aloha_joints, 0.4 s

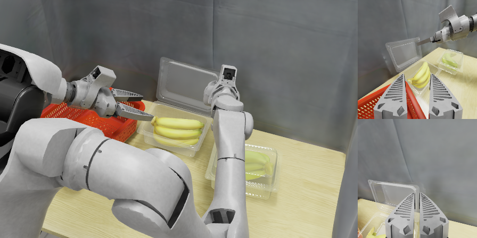R joints -39 -21 -12 -110 37 -51 -6, 699 -98 178, 83 35 -44, 33 -94 -14, 14. L joints 60 17 2 -136 9 59 -48, 522 79 159, 64 -56 -53, -67 -74 -2, 84. Camera -352 -443 1062, 66 31 -68, 42 -91 0
[1.045, 0.298, 0.029, -2.375, 0.165, 1.037, -0.833, 0.70, -0.673, -0.366, -0.208, -1.923, 0.646, -0.893, -0.109, 0.12]

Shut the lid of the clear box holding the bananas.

[1.353, 0.148, -0.155, -2.515, 0.103, 0.788, -0.781, 0.71, -0.876, -0.412, -0.233, -1.962, 0.519, -0.551, -0.048, 0.05]
